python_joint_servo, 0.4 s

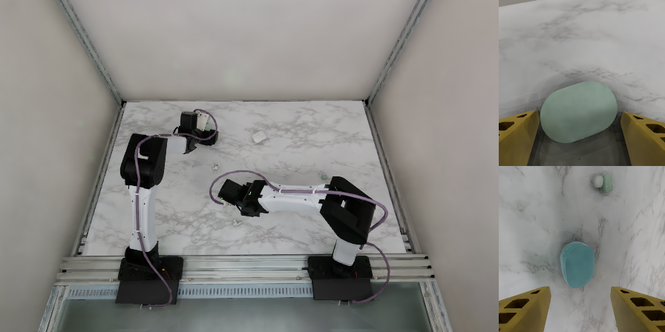R joints 65 101 63 -40 28 -21, 227 -28 65, 50 -5 -86, 85 -14 50, 55. L joints -11 131 79 11 4 4, 562 172 13, 72 -23 -66, -31 -95 1, 75. Camera -167 -6 951, 51 -1 -86, -1 -100 1
right.servo_j([1.129, 1.767, 1.106, -0.705, 0.491, -0.367])
right.gripper.move(0.055)
left.servo_j([-0.191, 2.287, 1.385, 0.189, 0.075, 0.073])
left.gripper.move(0.075)

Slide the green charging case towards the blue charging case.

right.servo_j([1.129, 1.767, 1.105, -0.705, 0.491, -0.367])
right.gripper.move(0.056)
left.servo_j([-0.196, 2.305, 1.419, 0.191, 0.071, 0.085])
left.gripper.move(0.070)
